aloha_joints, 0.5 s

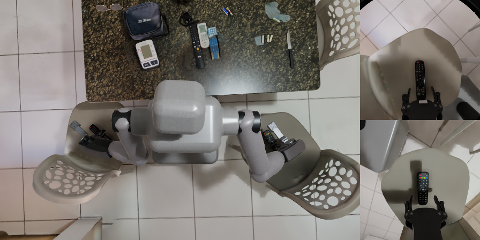R joints -50 21 40 -61 -32 -9 47, -119 -550 -241, 0 0 -100, 51 -86 0, 70. L joints 32 -1 -66 -73 9 45 -36, -93 521 -245, 7 10 -99, 78 -63 0, 70. Camera -3 -1 1400, 1 2 -100, 1 -100 -2
[0.556, -0.024, -1.144, -1.274, 0.155, 0.778, -0.635, 1.00, -0.873, 0.371, 0.690, -1.063, -0.557, -0.152, 0.816, 1.00]

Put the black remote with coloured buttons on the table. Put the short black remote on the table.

[0.553, 0.010, -1.115, -1.213, 0.098, 0.757, -0.593, 1.00, -0.835, 0.383, 0.673, -1.001, -0.567, -0.170, 0.793, 1.00]
